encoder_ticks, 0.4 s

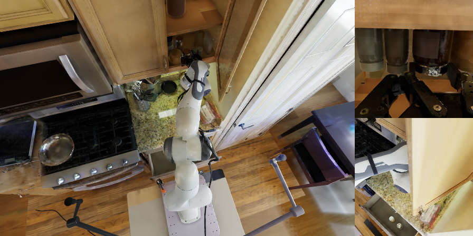R joints -6 23 -13 -82 124 156 -122, 835 -229 579, 100 3 -4, -3 100 0, 54. Camera 4 59 1400, 42 -11 -90, -25 -97 0
1982,2312,1895,1111,3464,3818,660,54

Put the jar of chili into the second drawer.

1978,2310,1899,1109,3464,3816,659,51
